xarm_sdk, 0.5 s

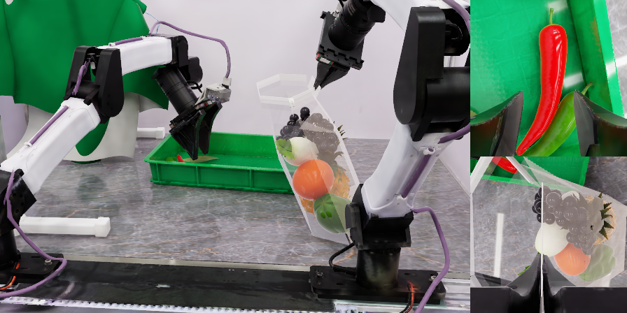R 231 -217 281, 67 31 -67, 9 -94 -34, 1. L 426 31 73, -26 -57 -78, -94 33 6, 47. Camera -733 -149 489, 93 8 -35, 9 -100 0
right.set_servo_cartesian([230.9, -217.2, 281.3, -153.3, -41.0, -12.8])
right.set_gripper_position(15)
left.set_servo_cartesian([426.2, 31.0, 73.0, 175.4, -38.6, -106.6])
left.set_gripper_position(478)

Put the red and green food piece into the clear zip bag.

right.set_servo_cartesian([230.9, -217.3, 281.2, -153.3, -41.0, -12.7])
right.set_gripper_position(0)
left.set_servo_cartesian([418.9, 31.5, 86.2, 174.2, -40.7, -105.8])
left.set_gripper_position(474)
